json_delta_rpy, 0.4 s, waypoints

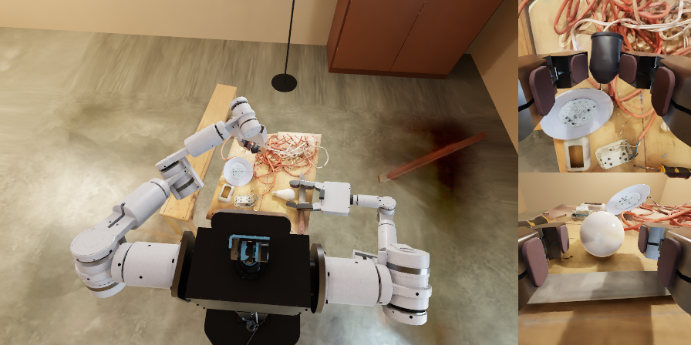R 467 -145 30, 12 97 -21, 99 -12 1, 101. L 659 46 120, 26 -9 -96, -30 -95 1, 35. Camera -142 -23 1273, 50 3 -86, 8 -100 1

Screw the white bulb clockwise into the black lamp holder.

{"right": {"position": {"x": 0.0, "y": 0.0, "z": -0.1}}, "left": {"position": {"x": -44.0, "y": -22.2, "z": -24.5}, "rotation": {"roll": -2.2, "pitch": 1.4, "yaw": -20.1}}}
